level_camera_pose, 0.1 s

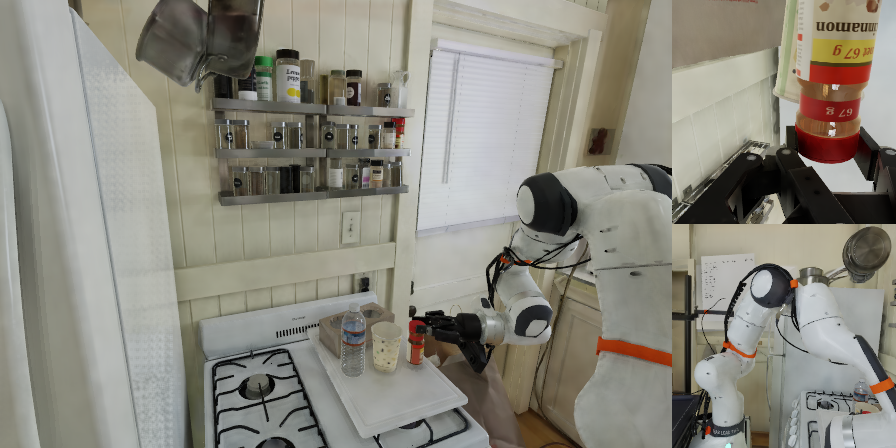R 230 470 799, -100 -4 -1, 1 -3 -100, 43. Camera 659, 0 23 97, 100 -1 0
R557617450400496499501497400043

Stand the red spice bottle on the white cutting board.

R558621455400497499501500400003
